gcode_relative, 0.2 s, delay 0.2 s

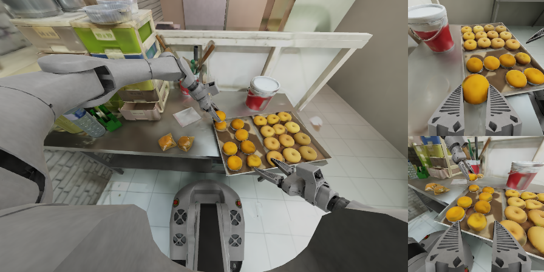R 263 -268 83, 72 37 -59, 46 -89 0, 97. L 575 -60 108, 1 -59 -81, -100 -1 0, 71. Base. Head 0 54. Camera 48 25 612, 59 1 -81, 1 -100 0

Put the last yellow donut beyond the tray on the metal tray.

T1 G91 G1 X0.0 Y0.0 Z0.0 A0.0 B0.0 C0.0 S97.9
T2 G91 G1 X-8.0 Y-4.1 Z-1.5 A-0.1 B0.1 C-1.6 S70.7
